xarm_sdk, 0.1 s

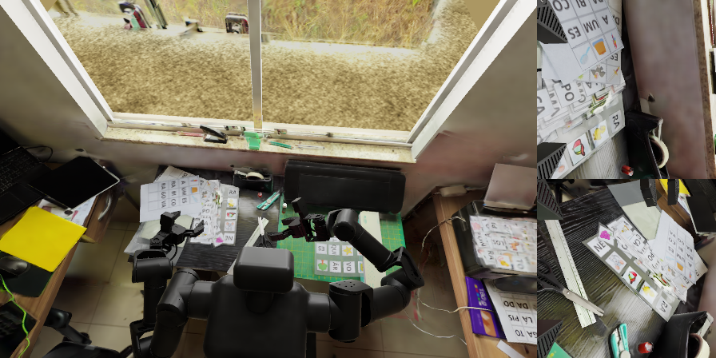R 340 -19 130, 13 74 -66, 72 -53 -45, 108. L 376 337 124, 78 -23 -58, -29 -96 -1, 108. Camera -91 -24 1310, 50 3 -87, 8 -100 1
right.set_servo_cartesian([340.1, -18.6, 130.0, -145.8, -36.7, 31.3])
right.set_gripper_position(850)
left.set_servo_cartesian([376.3, 337.0, 123.6, -178.6, -54.8, -18.0])
left.set_gripper_position(850)

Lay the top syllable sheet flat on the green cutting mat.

right.set_servo_cartesian([330.3, -31.6, 106.2, -147.4, -31.5, 30.1])
